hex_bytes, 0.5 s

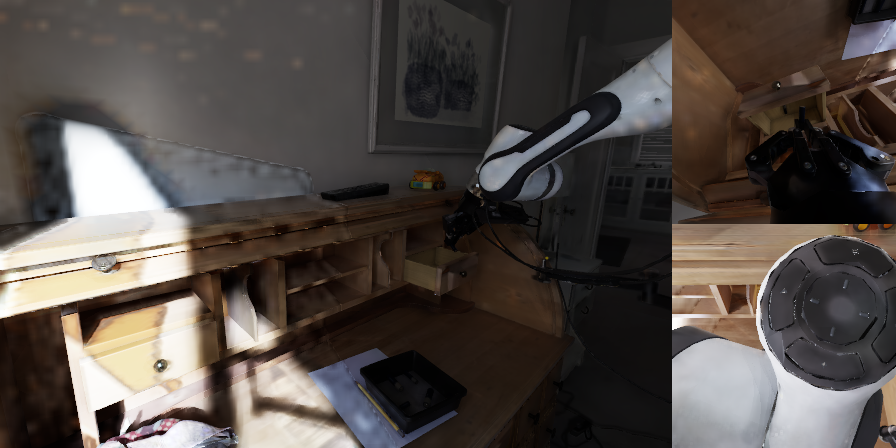R 326 242 896, -25 86 44, -93 -9 -36, 10. Camera 539, 0 21 98, 100 0 0

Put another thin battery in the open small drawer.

7C272EA3B8247A9703FFF
